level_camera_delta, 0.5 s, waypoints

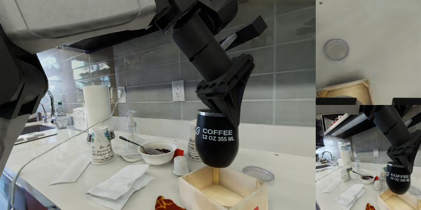R 138 69 294, 61 78 15, 31 -6 -95, 6. Camera 272, -1 9 100, 100 7 0

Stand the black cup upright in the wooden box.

R501546504497500497494
